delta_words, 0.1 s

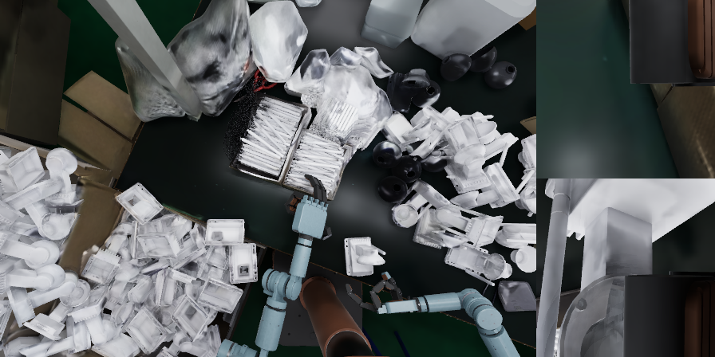R 358 1012 -273, -14 51 85, 98 19 4, 116, tips -76 -52 121, -112 -184 108, -87 -195 105, -14 -81 61, 5 -92 53. L 117 1002 -22, -49 87 9, -2 -11 99, 127, tips -80 53 119, -109 195 101, -84 206 97, -12 82 61, 8 92 53. Camera 1082, 0 100 7, 100 0 0

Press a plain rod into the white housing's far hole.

R right 0 open 3t501500500i500501500m500501500r500500500l500500500 L right 0 tipaway 0 open 3t500500500m500500500r500500500l500500500
